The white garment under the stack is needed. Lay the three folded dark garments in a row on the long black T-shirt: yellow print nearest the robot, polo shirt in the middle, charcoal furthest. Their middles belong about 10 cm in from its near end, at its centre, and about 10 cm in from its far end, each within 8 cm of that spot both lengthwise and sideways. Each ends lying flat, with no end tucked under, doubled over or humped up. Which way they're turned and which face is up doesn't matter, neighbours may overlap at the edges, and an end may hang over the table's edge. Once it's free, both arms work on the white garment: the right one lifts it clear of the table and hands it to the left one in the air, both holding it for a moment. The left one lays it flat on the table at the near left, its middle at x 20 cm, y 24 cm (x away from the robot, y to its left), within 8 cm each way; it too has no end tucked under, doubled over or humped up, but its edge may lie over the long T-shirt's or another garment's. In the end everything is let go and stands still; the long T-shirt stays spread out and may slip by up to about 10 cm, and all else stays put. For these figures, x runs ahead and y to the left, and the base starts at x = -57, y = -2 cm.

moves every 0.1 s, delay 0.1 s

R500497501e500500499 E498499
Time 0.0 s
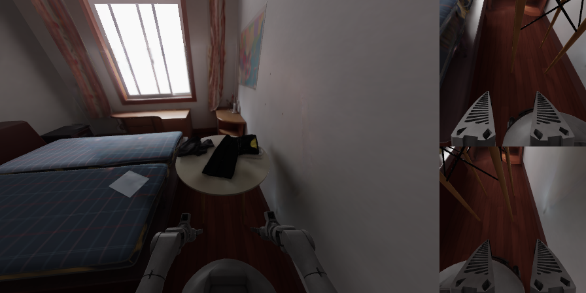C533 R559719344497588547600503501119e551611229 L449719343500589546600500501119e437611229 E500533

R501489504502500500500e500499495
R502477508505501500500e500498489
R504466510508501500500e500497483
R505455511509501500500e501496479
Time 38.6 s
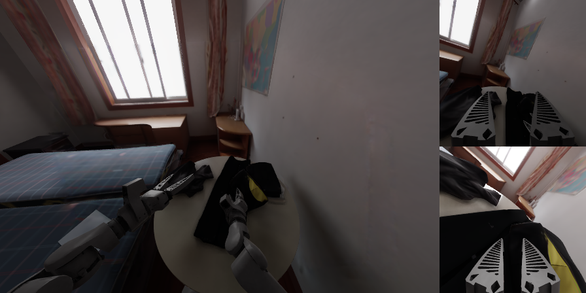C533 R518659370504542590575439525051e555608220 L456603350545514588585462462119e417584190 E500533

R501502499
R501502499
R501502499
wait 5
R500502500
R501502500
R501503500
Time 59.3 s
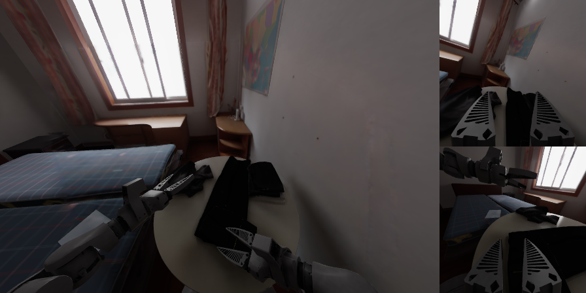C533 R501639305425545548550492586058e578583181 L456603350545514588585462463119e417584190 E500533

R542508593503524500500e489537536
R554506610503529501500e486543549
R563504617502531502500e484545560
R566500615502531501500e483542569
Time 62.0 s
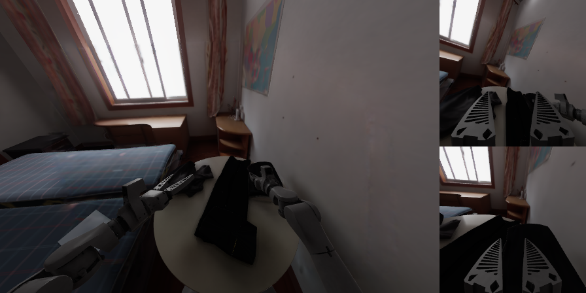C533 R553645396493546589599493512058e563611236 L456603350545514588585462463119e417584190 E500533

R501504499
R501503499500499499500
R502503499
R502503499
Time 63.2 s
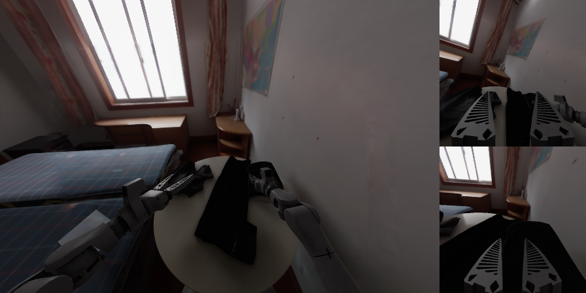C533 R553648395492545589599493512058e564611235 L456603350545514588585462463119e417584190 E500533

R501504498
R501504498
R501504499
R501504499
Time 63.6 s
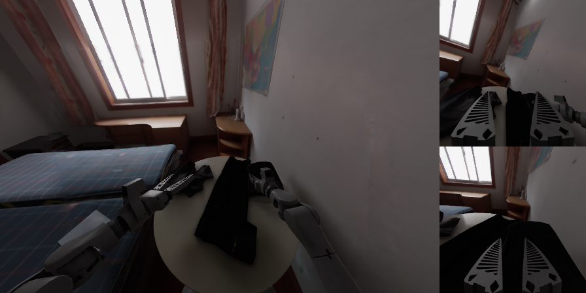C533 R553648395492545589599493512059e564611235 L456603350545514588585462463119e417584190 E500533

R501503498
R501503498
R501503498
R501503498
R501503499
R501503499
R501503498
R501503498
R501503499
R501503499
R501503498499500500460
R501503498499500500460
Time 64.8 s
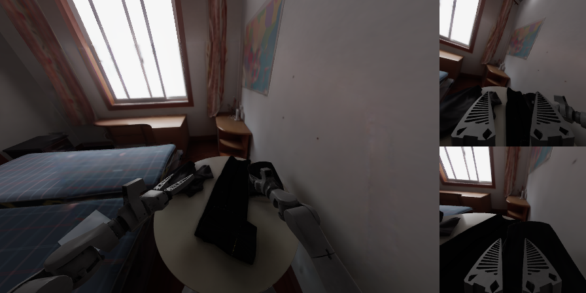C533 R554648395492545589599492512050e564611235 L456603350545514588585462463119e417584190 E500533

R500504498499500500460
R501503499499500500484
R501503499500500500491
R501503499500500500491
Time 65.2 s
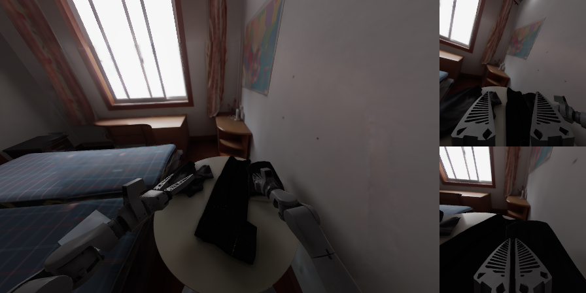C533 R553648395492545589599492513009e564611235 L456603350545514588585462463119e417584190 E500533

R501503499500500500491
R501503499
R501497499
R501491499
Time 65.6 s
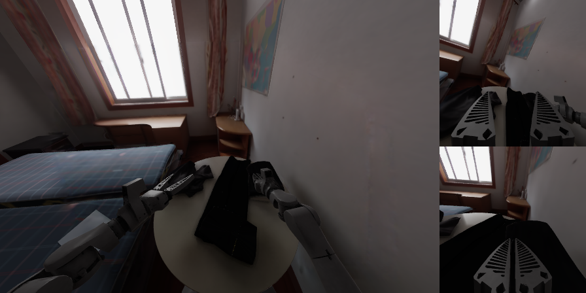C533 R553648395492545589599492513009e564611234 L456603350545514588585462463119e417584190 E500533

R501486500
R501488502
R500492503
R500494503
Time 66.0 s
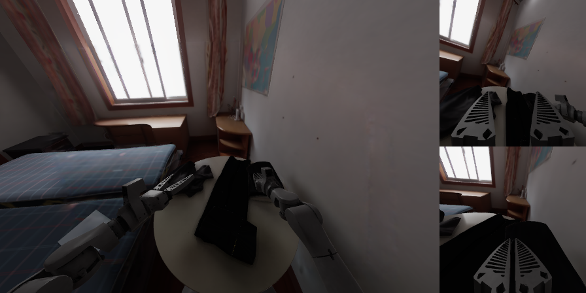C533 R554647394492546588599492513009e564611235 L456603350545514588585462463119e417584190 E500533

R500494503
R500494503
R500496502
R500497501
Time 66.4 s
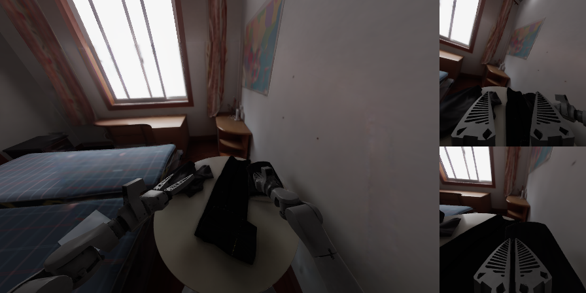C533 R554646394492546589599492513009e564611235 L456603350545514588585462463119e417584190 E500533

R500498501
hold
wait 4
R495499500e499500502
R483497500500501500492e495500502
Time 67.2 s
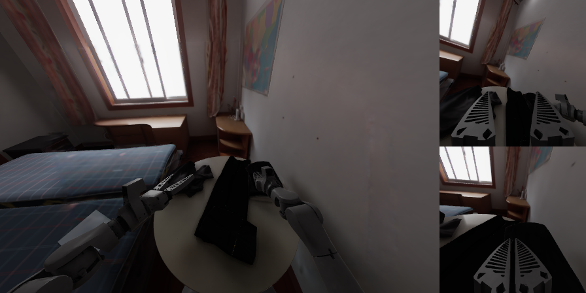C533 R554645395492545589599492512009e564611235 L456603350545514588585462463119e417584190 E500533

R465493499500502500492e490500502
R452489497501503501492e485500502
R446485493501503501492e483499502
R445482489501503500492e483499501
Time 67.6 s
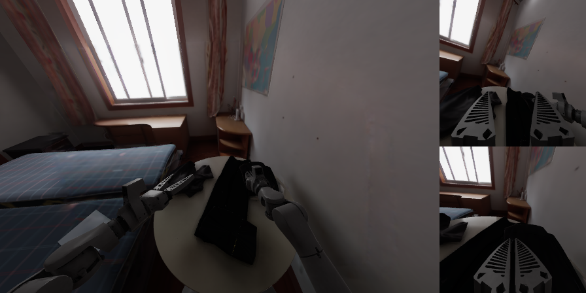C533 R539642394495544589599492509009e560611235 L456603350545514588585462463119e417584190 E500533

R447479486501503500492e484498501
R454480485501503500492e486498501
R465483486e489499500
R479489490e493499500
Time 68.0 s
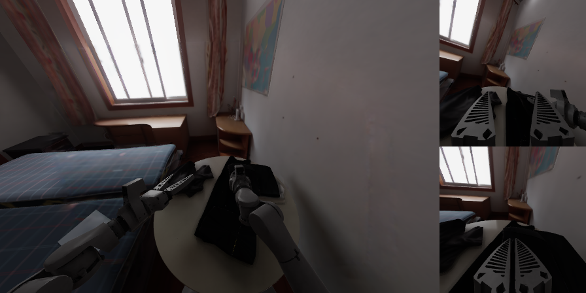C533 R520634388499543590600492505009e554610236 L456603350545514588585462463119e417584190 E500533

R491495496e497500500
R497499499
R498500499
R498501498
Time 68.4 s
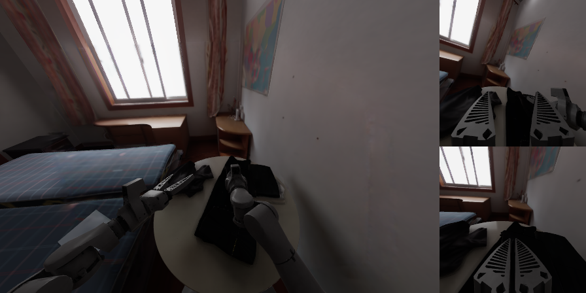C533 R516632386499543590600492504009e553610236 L456603350545514588585462463119e417584190 E500533

R498501498
hold
hold
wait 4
R497507500500501500492e497499499
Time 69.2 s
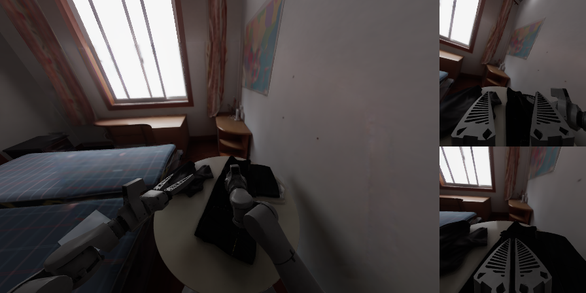C533 R516632386499543590600492505009e552610236 L456603350545514588585462463119e417584190 E500533

R488522500499503500492e487497497
R477539499498504500492e476494496
R465548495498503500492e469492495
R458547490498502500492e468490495
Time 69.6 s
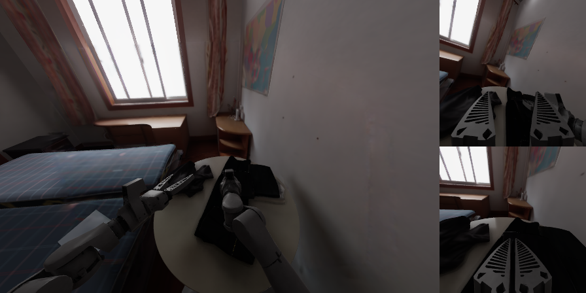C533 R511640386502544590600492502009e548609235 L456603350545514588585462463119e417584190 E500533

R458538487e472490496
R470522490e481492497
R487509496e491496499
R498502499
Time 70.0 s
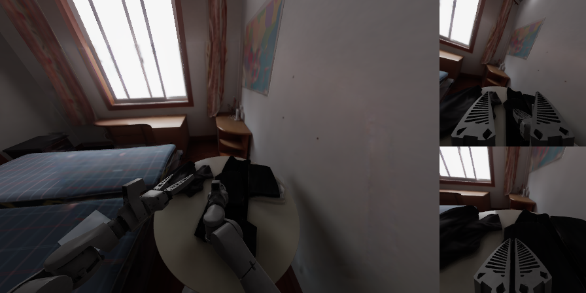C533 R496655381503546589600492501009e537606233 L456603350545514588585462463119e417584190 E500533

hold
hold
hold
hold
hold
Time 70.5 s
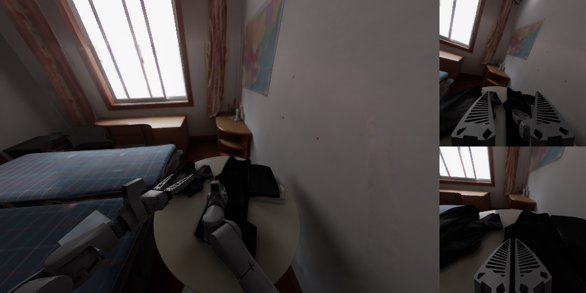C533 R495655381503546589600492500009e537605233 L456603350545514588585462463119e417584190 E500533

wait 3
R500495500500500500540
R500489500500500500540
R500486500500500500540
R499485500500500500518
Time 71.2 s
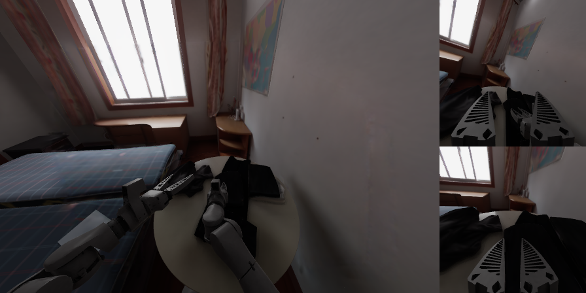C533 R496652381503545589600492500047e537605233 L456603350545514588585462463119e417584190 E500533

R499485499499500500509
R499485499
R499485499e501501502
R499489500e502501503
